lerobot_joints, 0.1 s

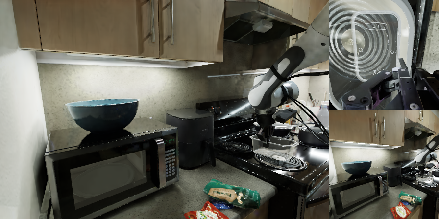R joints -19 16 -13 -120 -7 139 -24, 495 -338 164, -2 -16 -99, 3 99 -16, 7. Camera 167 500 468, 81 -57 -15, -58 -81 -3
{"j1.pos": -19.0, "j2.pos": 16.0, "j3.pos": -13.3, "j4.pos": -119.5, "j5.pos": -6.9, "j6.pos": 139.0, "j7.pos": -23.5, "grip.pos": 8}

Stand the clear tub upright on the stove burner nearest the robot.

{"j1.pos": -21.5, "j2.pos": 18.6, "j3.pos": -13.8, "j4.pos": -117.0, "j5.pos": -6.0, "j6.pos": 140.8, "j7.pos": -27.2, "grip.pos": 0}
